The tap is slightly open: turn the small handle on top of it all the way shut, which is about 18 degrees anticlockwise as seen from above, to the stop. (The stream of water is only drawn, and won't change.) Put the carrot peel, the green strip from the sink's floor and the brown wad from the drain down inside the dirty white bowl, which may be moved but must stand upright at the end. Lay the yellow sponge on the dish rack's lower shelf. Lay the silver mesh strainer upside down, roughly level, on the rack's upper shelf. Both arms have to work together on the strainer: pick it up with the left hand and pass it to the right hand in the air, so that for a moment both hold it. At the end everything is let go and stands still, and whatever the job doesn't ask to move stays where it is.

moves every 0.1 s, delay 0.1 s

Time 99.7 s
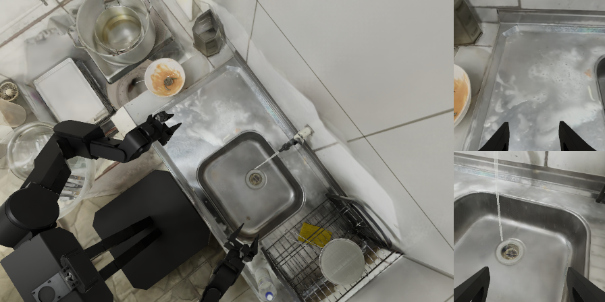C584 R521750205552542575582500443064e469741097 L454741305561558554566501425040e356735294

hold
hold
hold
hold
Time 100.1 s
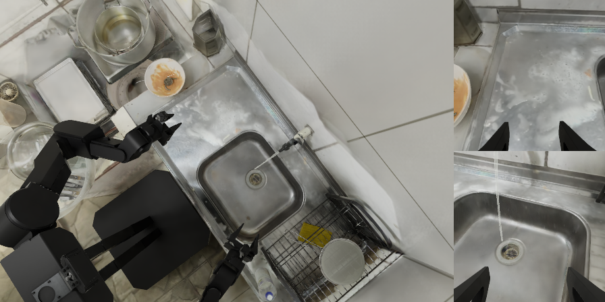C584 R521750205552542575582500443064e469741097 L454741305561558554566501425040e356735294

hold
hold
hold
hold
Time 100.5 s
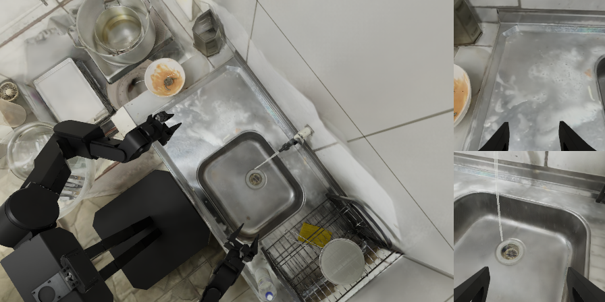C584 R521750205552542575582500443064e469741097 L454741305561558554566501425040e356735294

done
